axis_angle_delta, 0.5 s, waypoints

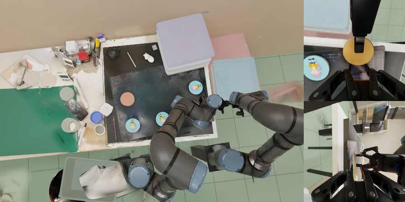R 322 -273 35, -1 96 -26, 0 26 96, 28. L 319 -201 16, 0 0 -100, -100 -2 0, 50. Camera 177 140 1418, 17 -2 -98, -16 -99 -1

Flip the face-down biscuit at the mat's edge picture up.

right position: -0.1 0.7 1.1; rotation: -0.24 -0.33 0.91 0.5; gripper: 1.0
left position: 0.0 2.6 2.0; rotation: -0.10 0.51 -0.85 0.5; gripper: 2.1
